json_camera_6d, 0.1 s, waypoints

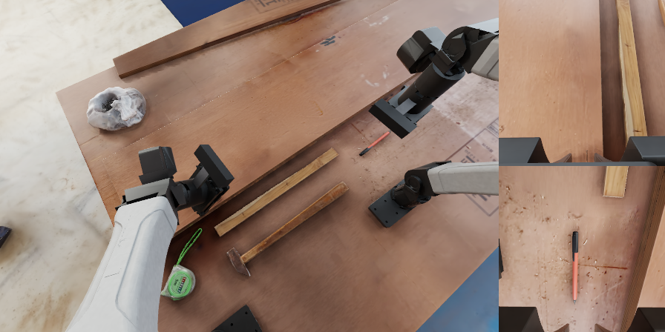R 404 -133 583, 1 38 93, -61 -73 30, 28. L -92 76 564, 51 -8 85, 60 74 -29, 26. Camera 584, 0 -38 -93
{"right": {"position": [0.404, -0.133, 0.583], "rotation": [-0.791, 0.569, -0.224, -0.611, -0.731, 0.303], "gripper": 0.028}, "left": {"position": [-0.092, 0.076, 0.564], "rotation": [0.611, -0.665, -0.430, 0.603, 0.743, -0.292], "gripper": 0.026}}

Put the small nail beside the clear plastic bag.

{"right": {"position": [0.404, -0.133, 0.583], "rotation": [-0.791, 0.568, -0.225, -0.611, -0.733, 0.299], "gripper": 0.030}, "left": {"position": [-0.093, 0.083, 0.567], "rotation": [0.614, -0.670, -0.417, 0.602, 0.740, -0.300], "gripper": 0.000}}
